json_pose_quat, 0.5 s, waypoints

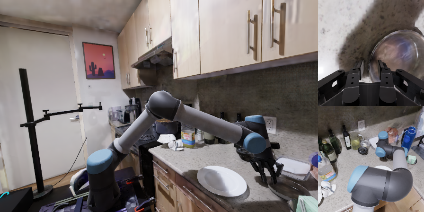R 715 -359 28, 2 -22 -98, 8 -97 22, 28. Camera 22 -658 468, 42 90 -10, 90 -43 -6
{"arm": {"position": [0.715, -0.359, 0.028], "rotation": [0.110, 0.993, 0.043, 0.004], "gripper": 0.028}}

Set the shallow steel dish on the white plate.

{"arm": {"position": [0.714, -0.359, 0.029], "rotation": [0.111, 0.993, 0.043, 0.006], "gripper": 0.000}}
